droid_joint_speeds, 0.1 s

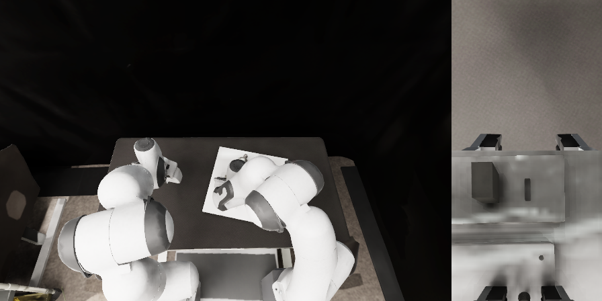R joints 40 28 -9 -139 18 167 75, 418 -21 26, 2 1 -100, -26 -97 -1, 25. L joints 4 -4 4 -151 0 147 67, 423 311 181, 0 0 -100, -24 -97 0, 39. Camera -81 49 1200, 54 -2 -84, -3 -100 1

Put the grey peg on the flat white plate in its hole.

[0.14, -0.27, -0.17, -0.09, -0.12, -0.21, 0.10, 0.69, 0.00, 0.00, 0.00, 0.00, 0.00, 0.00, 0.00, 0.49]
